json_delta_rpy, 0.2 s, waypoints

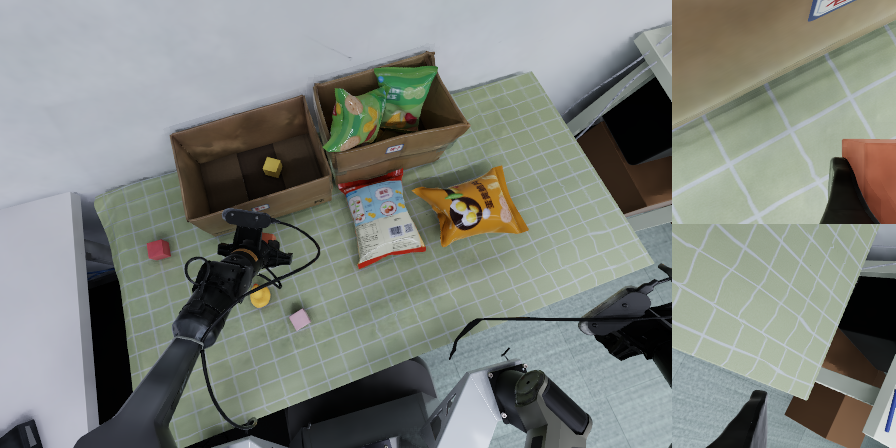R 139 -455 254, 49 -50 -71, 45 -56 70, 100. L 410 115 81, 41 -18 -90, -40 -92 0, 33. Camera 236 3 763, 25 -7 -97, -26 -97 0

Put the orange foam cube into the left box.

{"right": {"position": {"x": -0.1, "y": 0.1, "z": 0.2}, "rotation": {"roll": -0.1, "pitch": 0.0, "yaw": 0.0}, "grip": 1.00}, "left": {"position": {"x": 13.3, "y": 1.2, "z": 61.2}, "rotation": {"roll": -1.6, "pitch": -4.1, "yaw": -0.8}, "grip": 0.27}}
